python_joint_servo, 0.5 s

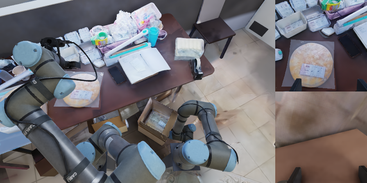R joints -103 -211 -80 14 124 -250, 290 -332 -640, 0 56 -83, -82 47 32, 88. L joints -46 -53 -109 -85 71 41, 375 339 444, 51 1 -86, 0 -100 -1, 87. Camera -105 16 1074, 47 -1 -88, -3 -100 0
right.servo_j([-1.797, -3.677, -1.397, 0.237, 2.164, -4.364])
right.gripper.move(0.088)
left.servo_j([-0.794, -0.924, -1.902, -1.487, 1.242, 0.709])
left.gripper.move(0.087)

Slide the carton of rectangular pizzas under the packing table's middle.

right.servo_j([-1.750, -3.694, -1.399, 0.285, 2.188, -4.256])
